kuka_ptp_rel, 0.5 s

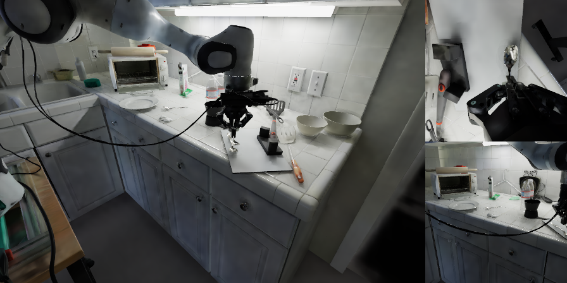R joints -25 48 -5 -67 4 116 -77, 672 -357 57, 1 0 -100, -76 66 0, 5. Camera 133 -776 419, 62 60 -51, 70 -71 1

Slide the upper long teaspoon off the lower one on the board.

PTP_REL {A1 -1.76, A2 1.42, A3 0.02, A4 2.20, A5 -0.16, A6 0.79, A7 -1.59}
GRIP(0.0)
